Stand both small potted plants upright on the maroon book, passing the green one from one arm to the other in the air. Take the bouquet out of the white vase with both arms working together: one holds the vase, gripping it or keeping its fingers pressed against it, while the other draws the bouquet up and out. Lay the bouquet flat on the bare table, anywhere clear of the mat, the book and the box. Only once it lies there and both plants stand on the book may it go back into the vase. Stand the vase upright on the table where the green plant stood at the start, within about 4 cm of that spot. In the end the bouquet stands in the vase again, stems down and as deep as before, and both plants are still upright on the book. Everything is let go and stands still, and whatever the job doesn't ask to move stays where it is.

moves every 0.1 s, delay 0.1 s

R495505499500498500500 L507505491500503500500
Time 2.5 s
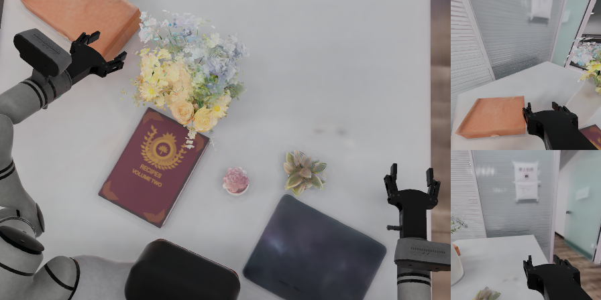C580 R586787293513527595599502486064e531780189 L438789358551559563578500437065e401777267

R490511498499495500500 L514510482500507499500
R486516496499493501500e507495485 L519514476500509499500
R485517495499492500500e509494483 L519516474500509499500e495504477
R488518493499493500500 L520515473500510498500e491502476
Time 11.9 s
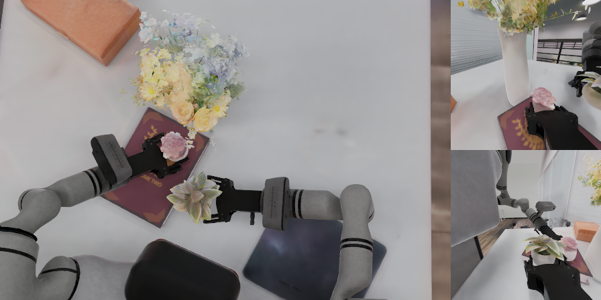C580 R480814283407535509509500600060e551771225 L471824311576551541547500412052e380768236

R494497498e504496504
R496498498e505496502
hold
hold
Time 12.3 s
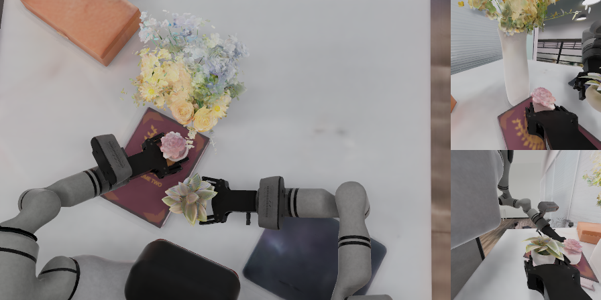C580 R478814282407535507507500600060e551770226 L471824311576551541547500412052e380768236

hold
hold
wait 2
L500500500500500500514
L499500500500500500514
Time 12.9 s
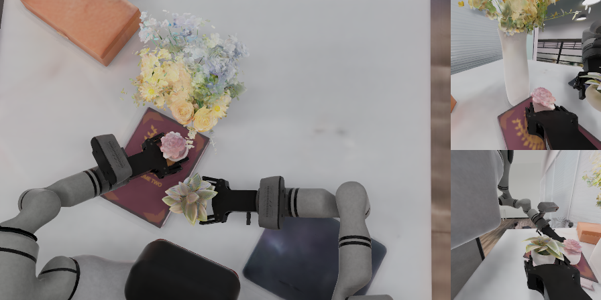C580 R479814282407535507507500600060e552770226 L471824311576551541547500412052e379768235

L491495495500500500512
L483490491
L477486487
L475485484499502500500
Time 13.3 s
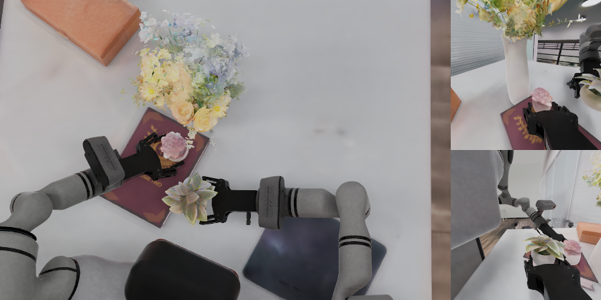C580 R479814282407535507507500600060e552770226 L466820308576551541547501412064e376764233

L479486480500506498500
L485487478500509496500
L492490476499512493500
L496491477500515491500
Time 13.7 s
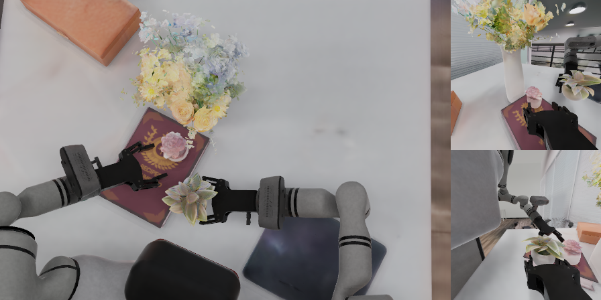C580 R478814282407535507507500600060e552770226 L459815300583546531535500407064e371758230

L499490477501516490500
L501488478501516491500
L501489479501514492500
L500491483502512493500
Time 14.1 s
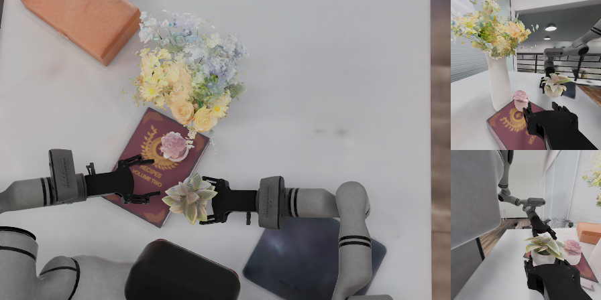C580 R478814282407535507507500600060e552770226 L459811292592536515517498401064e371759234

L499494486501510494500
L500496492500506497500
L500496493500505498500
L500496492501506497500
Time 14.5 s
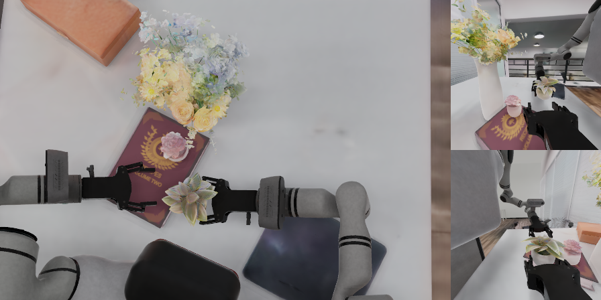C580 R478814282407535507507500600060e552770226 L459809288596529504505498400064e371761239

L499497492501506497500
L500497493501505497500
L500496493501505497500
L500496493500505497500
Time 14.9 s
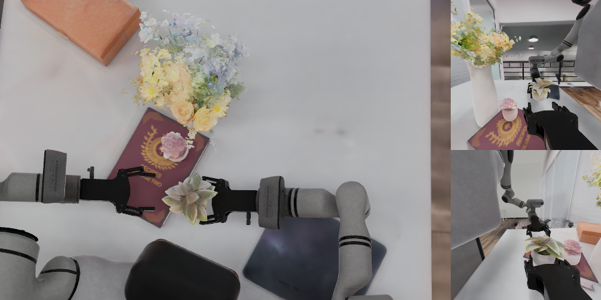C580 R478814282407535507507500600060e552770226 L458808285597525498498500400064e371761242

L500497494500504498500
L500499496
L499500497
L499500498
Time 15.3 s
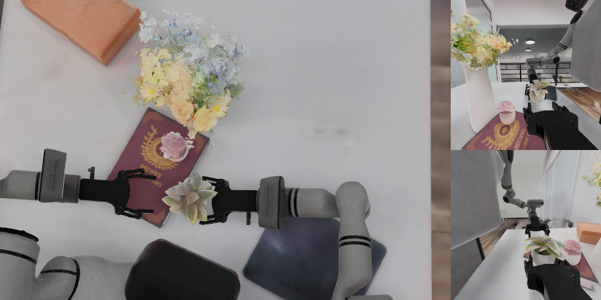C580 R478814282407535507507500600060e552770226 L459807284597523494494500400064e371762244

hold
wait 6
L509500499
L518501498
L525502497
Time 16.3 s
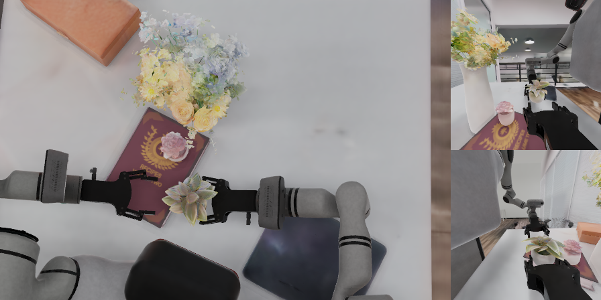C580 R478814282407535507507500600060e552770226 L462807283597523493493500400064e372763244

L525503498
L516501499
L513501500
L514502500
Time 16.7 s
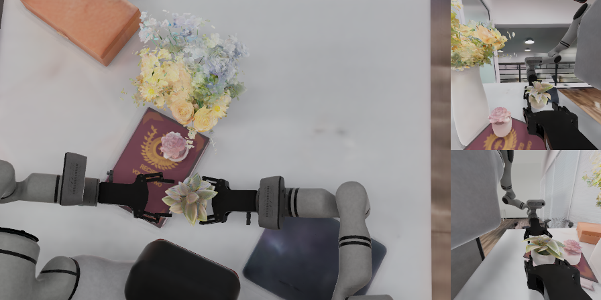C580 R478814282407535507507500600060e552770226 L468808282597523493493500400064e374765244

L515502500
L509501501
L508500500
L508501500
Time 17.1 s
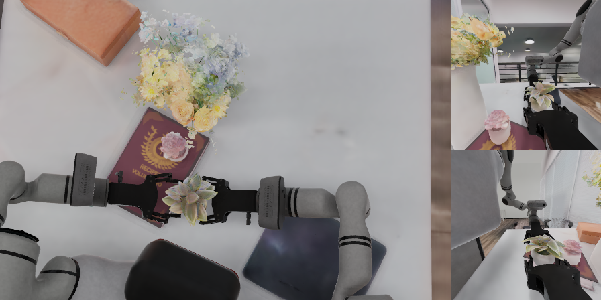C580 R478814282407535507507500600060e552770226 L473809282597523493493500400064e376767244

L508501500
L507501501
L508501500
L508500500
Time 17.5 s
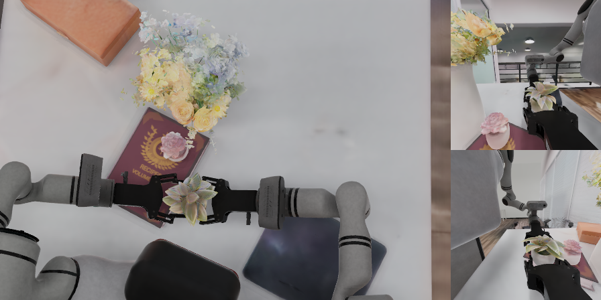C580 R478814282407535507507500600060e552770226 L475810282597523493493500400064e377767244

L506500500
L503500501
L502500501
hold
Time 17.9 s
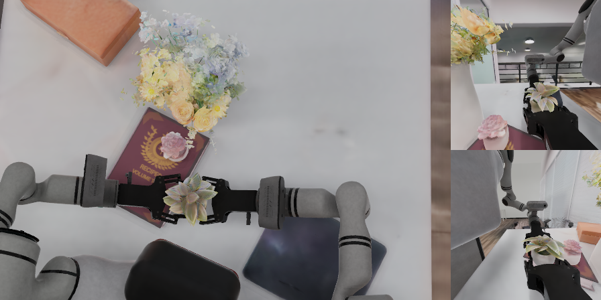C580 R478814282407535507507500600060e552770226 L477810281597523493493500400064e378768244

hold
hold
L501500501501500500484
L500500500501500500484
L500499500500500500488
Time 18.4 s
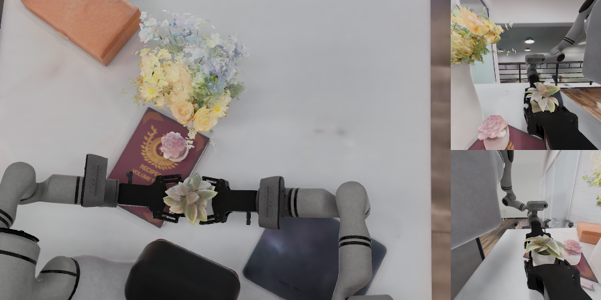C580 R479814282407535507507500600060e552770226 L477810282597523493493500400061e378768244

L500499500500500500489
L500499500500500500489
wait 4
R500500500500500500514
hold
R511496499 L494499501
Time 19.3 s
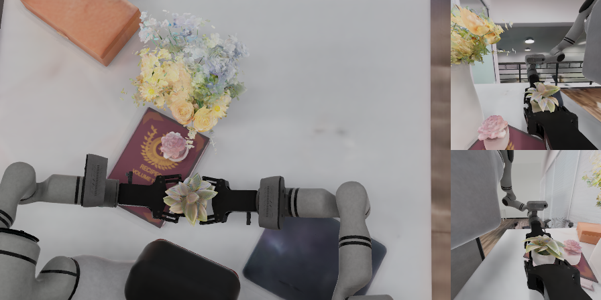C580 R479813282407535507507500600061e552770226 L477810282597523493493500400061e378768244

R522492499 L487498501
R531488500500501501500 L481500503500498500490
R532486501500503501500 L478501504500496500490
R524483507502509502500 L478503506500495501490
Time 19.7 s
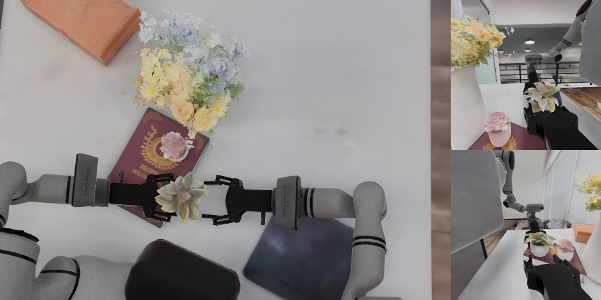C580 R487809282406534508508499600063e555768225 L472809282597522495495501400061e376767243

R515480511503514504500 L479504508500494501490
R510480513503517506500 L479505509500493500490
R508480515503519506500 L479505508499492500490
R507480515503519506500 L480505508499492500490
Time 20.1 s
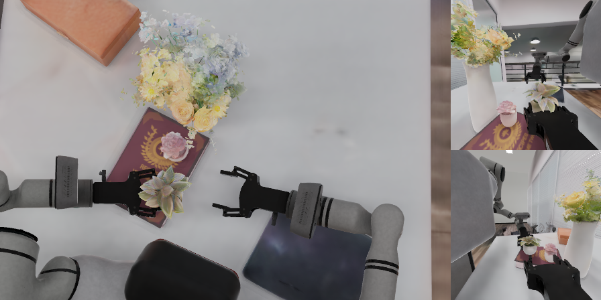C580 R493801287408527528528497596063e557771214 L463810286597523503503501400061e375765239

R506480515504518506500 L480505508500493500490
R506479515504518506500 L481506509500493500490
R506479515503519507500 L481507509500493500490
R507480515503519507500 L483511507499493500490
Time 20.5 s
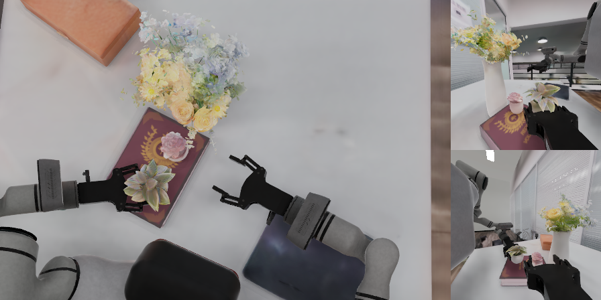C580 R495791294417517553553495585063e550775200 L456812289597523513513501401061e375764235

R507480515503518506500 L485513506499494500490
R505481514503517505500e479503476 L490515504500496500490
R504484512503514505500e484501479 L495514503e509509504
R506488509502512504500 L499511502500499499490
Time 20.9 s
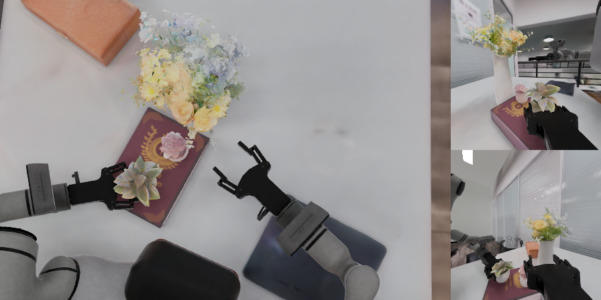C580 R497783300431508572572497569063e541778190 L450818291595523520520501402061e376765235

R504493505501507502500 L500506501
R502495504501505502500 L500505501
R502494505501506502500e501497492 L500505501
R501494504501505502500e505496491 L501505501
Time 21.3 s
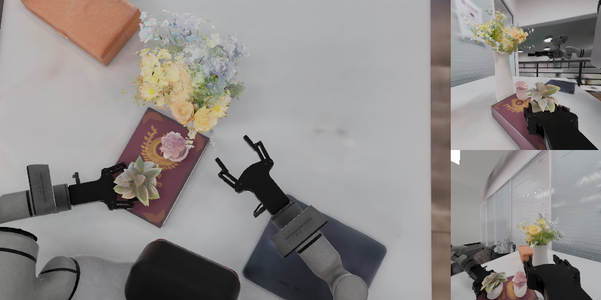C580 R499779303439503579579499561063e536778186 L450820292595522521521501402061e378767236

R503496503500505501500 L501505500
R503497503500505501500 L500505500
R502496503501504501500 L500504500
R502496503501504501500e503498495 L500504500
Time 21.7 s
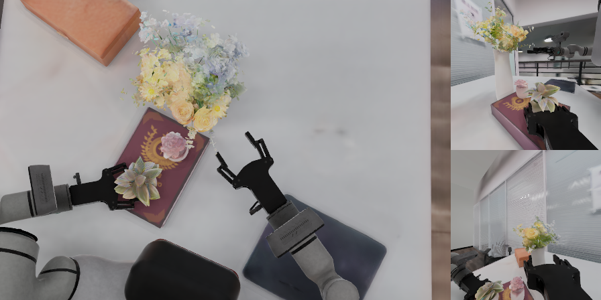C580 R500777304445501583583500555063e536777183 L450822292595522521521501402061e379768237

R500496502501503501500e507496495 L500503500
L500503501
L500503500
L500503500
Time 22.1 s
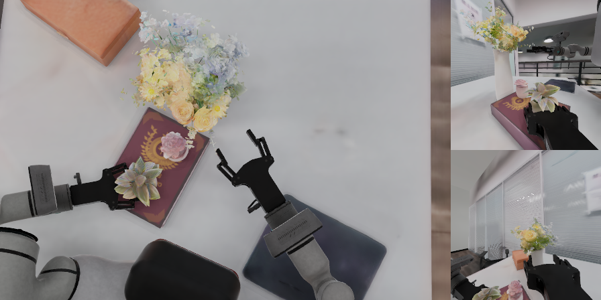C580 R500775305448500585585500552063e537777182 L450822292595522521521501402061e379768238

L500503500
L500503500
L499503500
L499502500
L499502500
L499502500
L499502500
L500502500
L500502500
L499502500
L499502500500499501514
L499502500499499501505
L489499498
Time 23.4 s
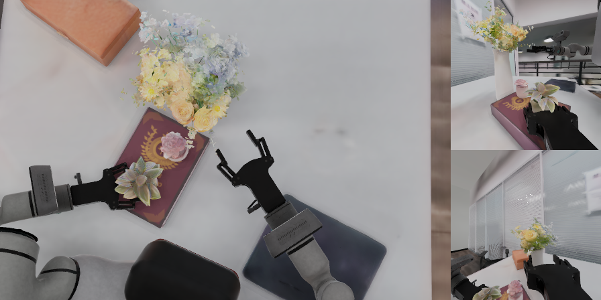C580 R500775305448500585585500552063e537777182 L450824292595523521522501402062e379768238

L482490495
L473491494
L470490494
L470486499
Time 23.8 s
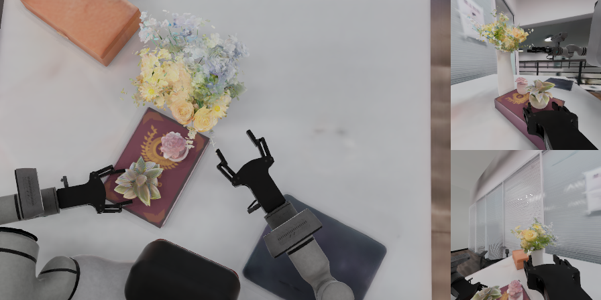C580 R500775305448500585585500552063e537777182 L441822290595523521522500402064e376766238

L472483503
L480476518501498498500
L488470532501496498500
L501464538502495498500
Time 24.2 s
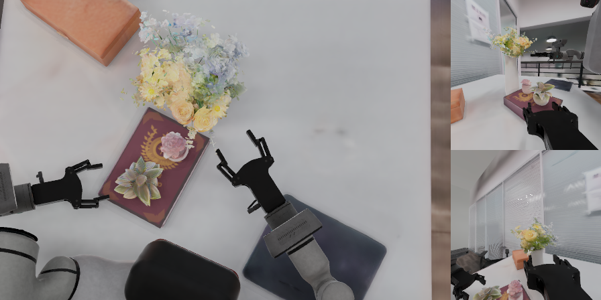C580 R500775305448500585585500552063e537777182 L431815294594523524524499403064e372762240

L510463537502493498500
L521464530502491498500e506501478
L529466525502490499500e512503472
L534467521501490498500
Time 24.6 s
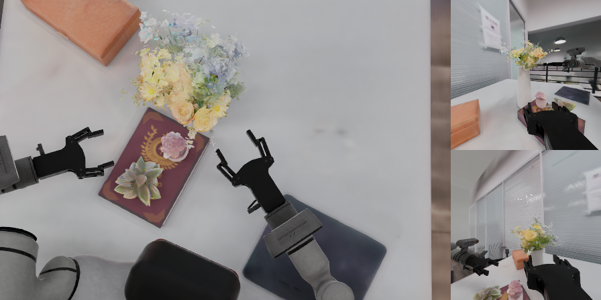C580 R500775305448500585585500552063e537777182 L437801309592521534535500406064e372761235

L534467521501489498500
L535468520501489498500
L535467521501489498500
L520480512501494499500
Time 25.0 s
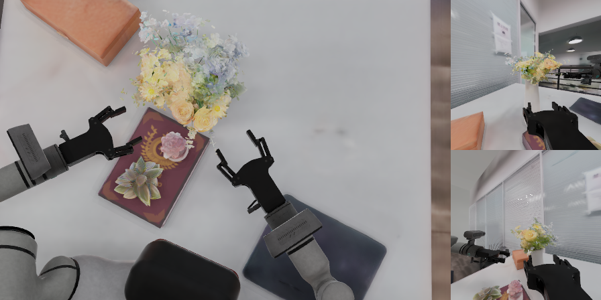C580 R500775305448500585585500552063e537777182 L452788318585519549549500413064e376762227

L506492502
L501498499
L502498498
L502498498
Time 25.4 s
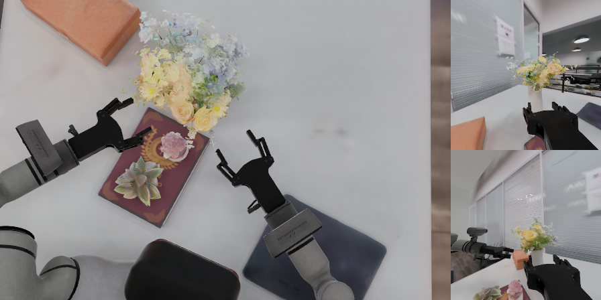C580 R500775305448500585585500552063e537777182 L454785320584518552553501415064e377762227

L501498498
L501498498
hold
hold
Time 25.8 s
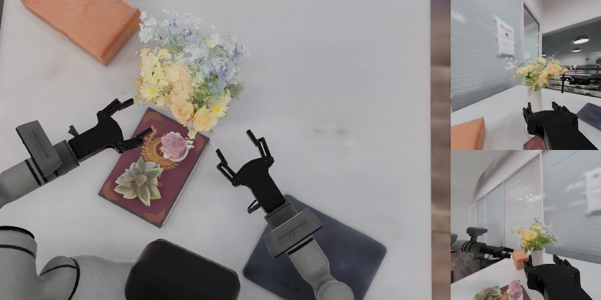C580 R500775305448500585585500552063e537777184 L455785320584518551552500415064e377762227

hold
R494500511 L507501505
R488501521 L513502510
R483500527 L518502513
R481499529e513503530 L519503515
R480498530e515501532 L520503515
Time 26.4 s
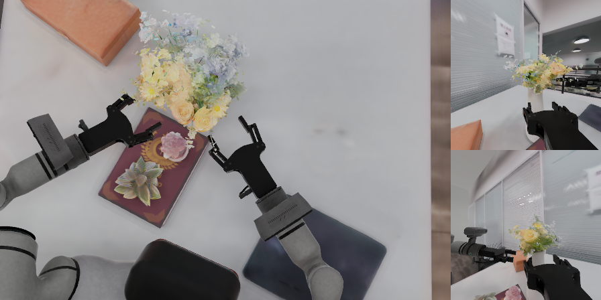C580 R495776314448500585585501552063e538779190 L460786324584518551552500415064e377764231

R482500530 L520504516
R482500531 L521504515
R480498529 L520504513
R487498518e509496523 L512503508
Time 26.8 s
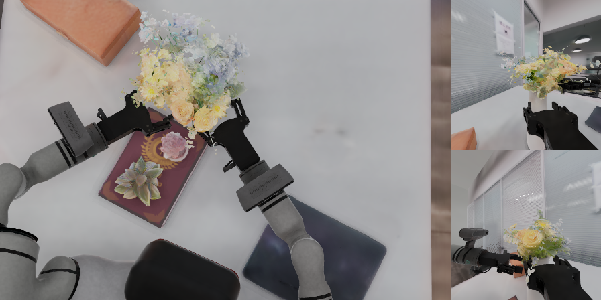C580 R488776326448500585585500552063e541779203 L468788329584518551552500415064e379768238

R489498515e511495520 L509502507
R491501517 L510503508
R490500515 L510502507e508507508
R493499510 L506502505e507505504
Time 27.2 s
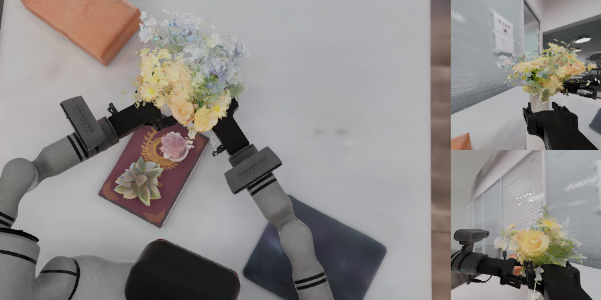C580 R484776333448500585585500552063e543778211 L473788332584518551552500415064e380770243

R494500508e504496512 L505501505
R494500509e506496512 L506502505
R495501508 L506502504
R494501505 L506502501
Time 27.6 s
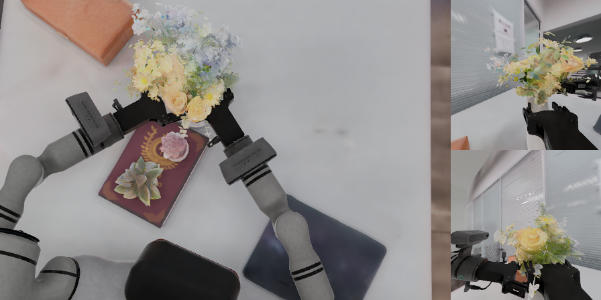C580 R482775337449500586586500551064e543777216 L475789334584518552553501415065e382771244

R492501504 L507502500
R491501504 L508502499
R489501503 L509503498
R489501502e502497508 L509503496
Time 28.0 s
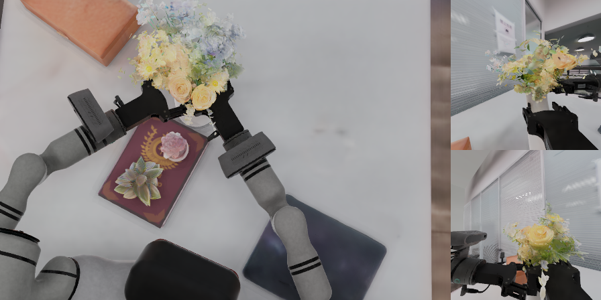C580 R482775339450499587587500550065e542777218 L475789337583517554554501416066e382771246

R489501499e504497506 L509503494499503500500
R490502496 L509503492499503500500
R489502495 L509503491499503500500
R489502495 L509502491499503500500
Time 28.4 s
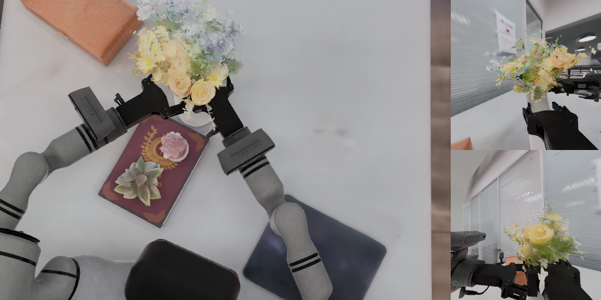C580 R482775341450499587587500550065e543776220 L475789338582517554555501417066e383772246

R489501495 L508502490499504500500
R489501495 L508502490499504500500
R489502495 L508502491499504500500
R489502496 L508502491499503500500
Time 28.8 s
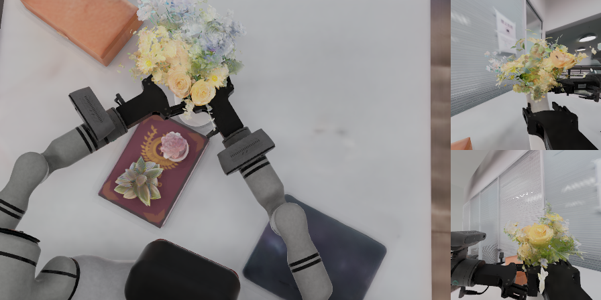C580 R482775341450500587587500550065e543776220 L475789338582517554555501416066e383772246

R489501496 L508502491499503500500
R489501495 L508502491499504500500
R489501495 L508502491499504499500
R489502495 L508502491499504500500
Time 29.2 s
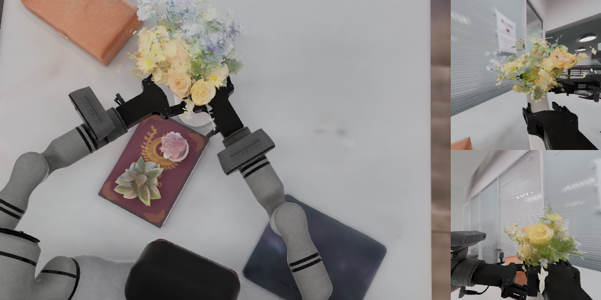C580 R482775341450500587587500550065e543776220 L475789338582517554555501416066e383772247

R489502496 L508502491499503500500
R489501496 L508502491500503500500
R489501495 L508502491500503500500
R489501495 L508502491499503500500
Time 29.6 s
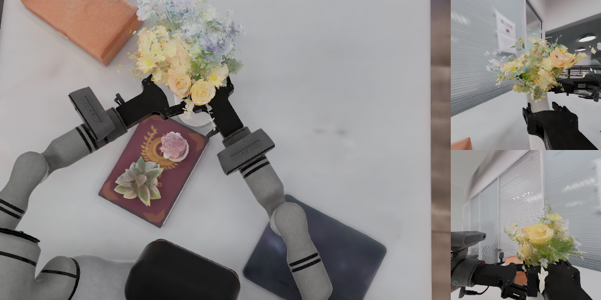C580 R482775341450500587587500550065e543776220 L475789338582517554555501416066e383772246

R489502495 L508502491499503500500
R489502495 L508502491499503500500
R491501492e507497500 L506502490499504500500
R492501490e509497498 L504501488499504500500
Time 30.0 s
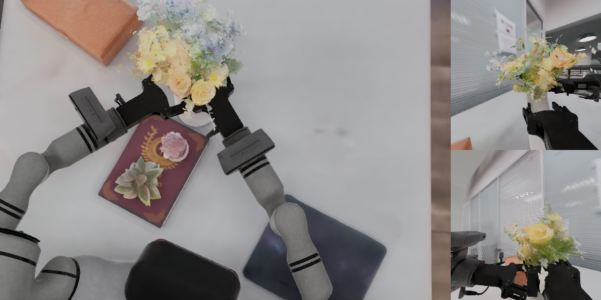C580 R482775340450500587587500550065e543776219 L475789337582517554555501416066e383772246

R494501488 L502501489499503500500
R497501487 L500500490
R499501486 L498499492
R501500487 L496499494
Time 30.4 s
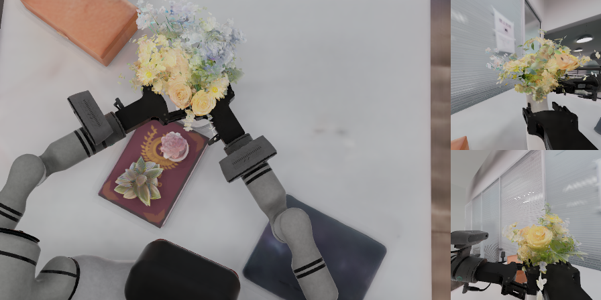C580 R482776336449500586586500551065e546776217 L475789334584518552553500415066e382771245

R504500488 L493498495
R507500489 L492499496
R507499487 L491499496
R507498486 L491498496
